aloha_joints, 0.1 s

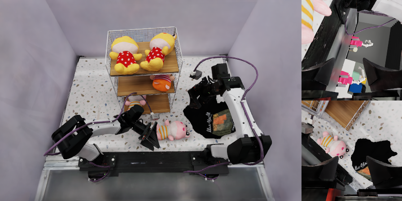R joints 3 76 75 -66 -27 -32, 259 -225 215, 31 48 -82, 68 -71 -16, 88. L joints -50 85 32 10 64 -54, 46 -8 135, -48 -82 -30, -9 -30 95, 88. Camera -150 6 980, 47 0 -88, -1 -100 -1
[-0.873, 1.492, 0.556, 0.172, 1.108, -0.936, 1.00, 0.059, 1.325, 1.306, -1.160, -0.475, -0.560, 0.99]

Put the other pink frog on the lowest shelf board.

[-0.914, 1.442, 0.604, 0.127, 0.989, -0.737, 1.00, 0.059, 1.325, 1.306, -1.160, -0.475, -0.560, 1.00]
